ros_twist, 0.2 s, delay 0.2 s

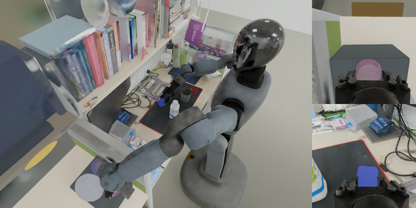R 479 -32 61, 25 70 -67, 94 -35 -1, 41. L 331 678 176, 22 0 -97, 0 100 0, 61. Camera 7 793 1158, 35 -54 -76, -84 -54 0

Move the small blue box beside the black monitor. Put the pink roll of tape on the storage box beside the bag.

right_twist: {linear: {x: 0.003, y: 0.001, z: -0.027}, angular: {x: 0.00, y: 0.00, z: 0.00}}
right_gripper: {position: 0.000}
left_twist: {linear: {x: 0.000, y: 0.000, z: 0.000}, angular: {x: 0.00, y: 0.00, z: 0.00}}
left_gripper: {position: 0.020}
